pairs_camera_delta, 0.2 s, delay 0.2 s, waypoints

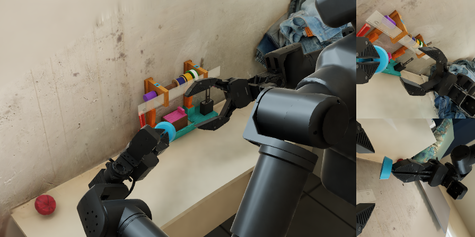R 33 -18 1216, -89 38 -25, -31 -91 -27, 85. L -43 45 1171, 35 -35 87, 73 68 -2, 5. Camera 904, 0 -79 -61

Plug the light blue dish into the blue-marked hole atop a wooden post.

R: position x=+7 y=+24 z=+0 rotation rx=-7.6 ry=-0.9 rz=+2.0 grip=-1 | L: position x=+14 y=-3 z=-9 rotation rx=+4.1 ry=+1.0 rz=+1.4 grip=-5
